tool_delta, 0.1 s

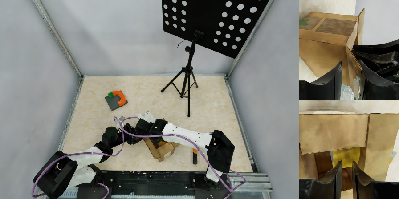R 33 868 323, 4 88 47, 81 -31 50, 17. L -59 856 327, 82 27 50, 23 -96 14, 26. Camera 986, -2 84 54, 100 3 0

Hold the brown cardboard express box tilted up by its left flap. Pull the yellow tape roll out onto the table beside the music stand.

R500500500 L499496500501500500499
